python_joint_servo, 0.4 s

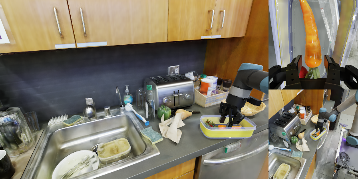R joints -199 -82 135 -142 -78 89, 433 44 62, 6 19 -98, -95 32 1, 42. Camera 51 652 485, 89 -29 -35, -34 -94 -6
arm.servo_j([-3.477, -1.431, 2.353, -2.483, -1.364, 1.558])
arm.gripper.move(0.042)

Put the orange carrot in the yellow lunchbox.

arm.servo_j([-3.481, -1.626, 2.247, -2.188, -1.359, 1.555])
arm.gripper.move(0.083)
